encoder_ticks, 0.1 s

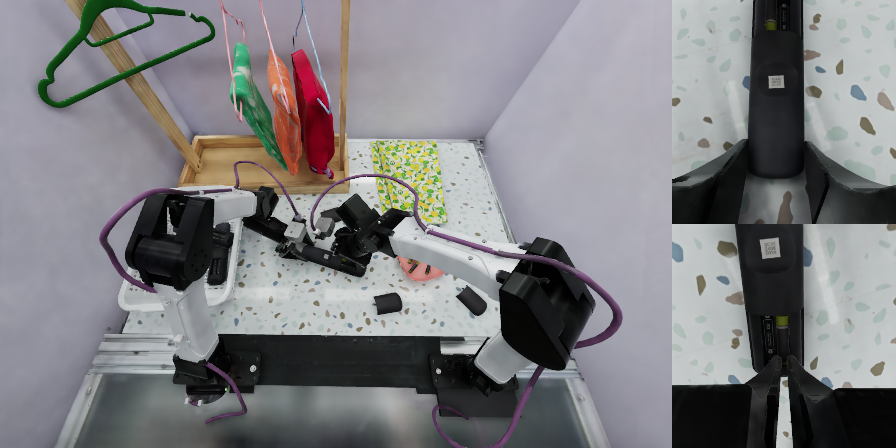R joints 44 107 73 -35 -9 -26, 269 -22 50, 13 36 -92, 95 -33 1, 4. L joints -11 122 72 -52 62 103, 303 110 21, -27 -86 -44, -96 29 1, 46. Camera 29 26 703, 47 0 -88, 1 -100 0
2550,3269,2875,1653,1950,1756,4,1928,3438,2868,1455,2759,3220,46

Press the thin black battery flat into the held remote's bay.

2552,3261,2856,1682,1947,1759,3,1928,3438,2868,1455,2759,3220,0
